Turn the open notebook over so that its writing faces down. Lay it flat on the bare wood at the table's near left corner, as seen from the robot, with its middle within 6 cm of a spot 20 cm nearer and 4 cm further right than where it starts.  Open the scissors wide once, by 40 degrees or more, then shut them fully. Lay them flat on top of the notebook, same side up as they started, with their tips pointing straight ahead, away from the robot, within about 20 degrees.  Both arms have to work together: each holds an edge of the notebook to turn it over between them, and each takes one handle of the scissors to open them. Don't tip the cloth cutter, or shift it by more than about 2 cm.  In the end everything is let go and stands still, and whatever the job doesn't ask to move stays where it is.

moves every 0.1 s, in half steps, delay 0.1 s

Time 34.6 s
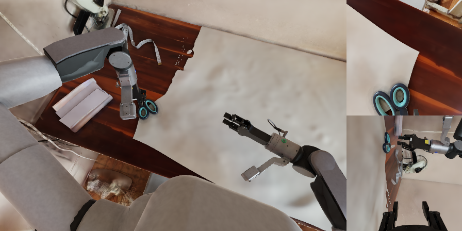C569 R543653306420515557485401505044e618637193 L464678328503599485401501488025e406584289

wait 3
R474510505498502507500 L500522485
R451520512498502513500 L500546471500498500500
R437526514497502518500 L497550468
R438524516497504518500 L497544476
R435524514496506516500 L499536488
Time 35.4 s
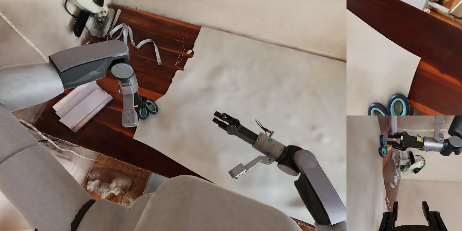C569 R534657309420509559493400507044e612644195 L464685324503599485401501487025e405586289

R435524514496506516500 L498532494
R435522514498504513500 L499518498
R436522516499506511500 L499508498
R436518516500506508500 L500502500500498500474
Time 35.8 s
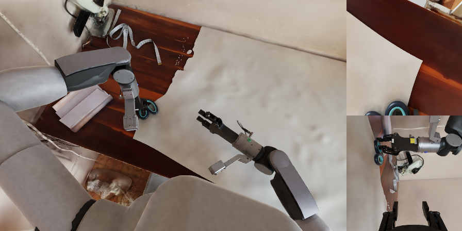C569 R521662313422503562503400508044e603653198 L464690323503599484401501487025e406587290

R435518514500506506500 L500502500500500500474e502490501
R437516518501506504500 L500502500499500498485e502488501
R434516517501506504500 L498500499500500500485
R435514519502506501500 L498476501500498500485
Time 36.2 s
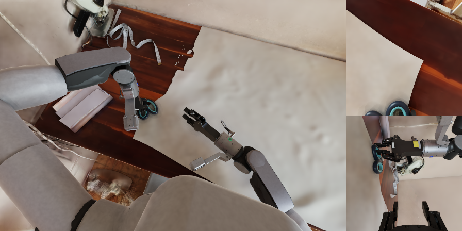C569 R508666317425500566506400508044e594660201 L464690323504599484401502487015e406586290

R435512521504506499500 L500452500500496500490
R462504511 L504464507
R465502510504504499500 L507464510503494497490
R465506514505506496500 L504458507502492499490
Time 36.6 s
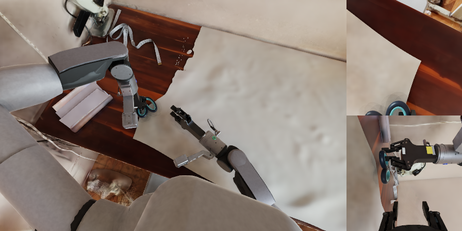C569 R498668320428500569505400505044e586664204 L464684323504599484401501484015e405584288

R458504512503504497500 L505456509502492499490
R477502509 L506474507
R481500505501502498500 L504480507501496498490
R481504507 L504478507501494498490
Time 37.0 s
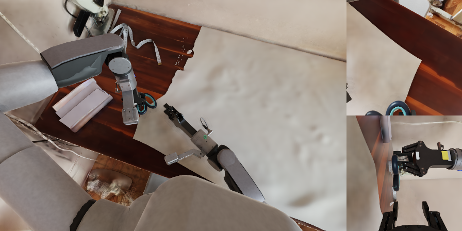C569 R492669322430500571503400503044e581665207 L464678324504599484402501480015e404583287

R479502506503502497500 L505476509501494498490
R485502506 L506480507502494499490e503478497
R485500504502502499500 L504482507502494499490e504476499
R487500506501502498500 L504482505
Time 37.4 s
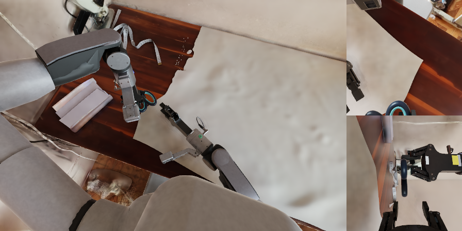C569 R489670323431500572501400501044e578666208 L464674324505599484403501476015e403581286

R485502504501502498500 L504482505502496499490
R487502506 L502484506
R492500502 L504490505
L503496503
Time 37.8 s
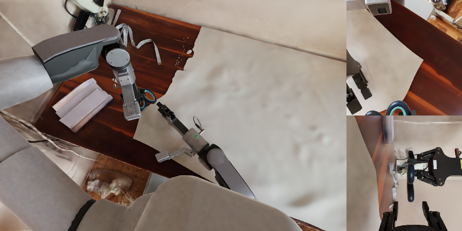C569 R486670324432501573500400501044e576666209 L465671325505599485403501474015e403579285

L501498504
L501498504
L503498503
L503498503
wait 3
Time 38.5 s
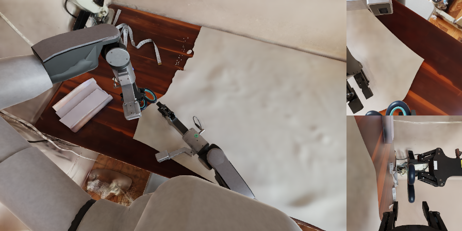C569 R486670325432501573500400501044e576667210 L465671325505599485404501474015e403579285

hold
R487496514502502499490
R475494530502504499490
R470494532502502499490
R471496529500502500495
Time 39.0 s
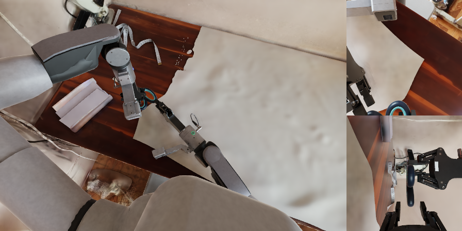C569 R483669328433500574500400499035e573667212 L465671325506599485404501474015e404579285

R475498528
R474500526
R485500515500500500469e499494525 Le504488499
R495500504500500500469e508496514 Le504488499
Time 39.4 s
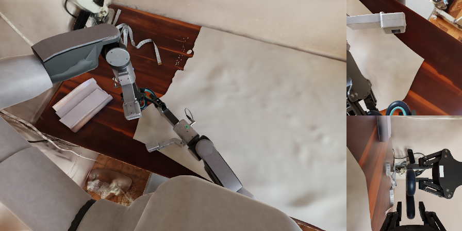C569 R478669333434500575500400500024e568667217 L465671325506599485404502474015e404579285

R500502500501498498483
R500498500500498500489
R499500498501500502489
R499498498501500502489
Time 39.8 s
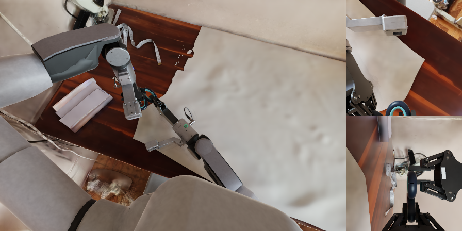C569 R478669334434500575499400500012e570666220 L465671325506599485403502474015e404578285

R504498507500490500490 L489500497500508500490
R508498514500480500490 L482500495500518500490
R512496526502472499490 L479498498502528499490
R513496532502468499490 L474498497502534499490
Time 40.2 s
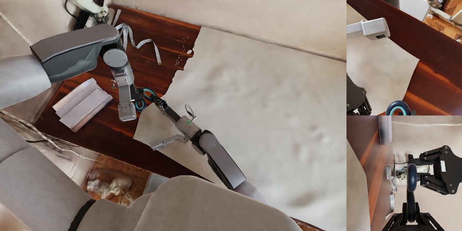C569 R478669335426500568500400500012e572664224 L463671324504599484401502484015e403578285

R514496535502468499490 L473498499500536500490
R513496538501468498490 L473498499500534500490e501490498
R508496535501472498490e510448585 L476500503502528499490e501488496
R507496531500478500490e501448577 L478498504502526499490
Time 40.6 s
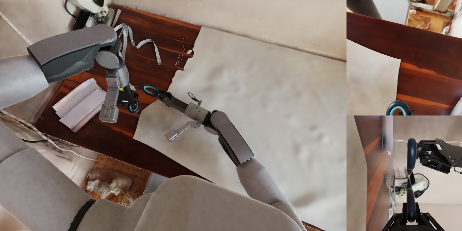C569 R480669340412500547500400500012e575657238 L457671323500599484401502510015e403578284

R506496521499488498490 L488498501500514500490
R504496513
R501498498502512499490 L508500498500488500490
R501500489501522502490 L516500498498478501490
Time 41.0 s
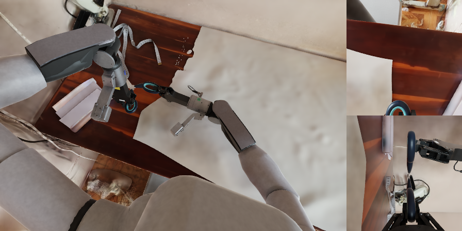C569 R480669343409501541499400499012e575653245 L456671324499599485401502517015e403577284

R501502475499530502490 L524502495498472501490
R501502473499534502490 L529502498498466501490
R500500479499520502490 L517502495498480501490
R499500484499518502490 L513502496498484501490
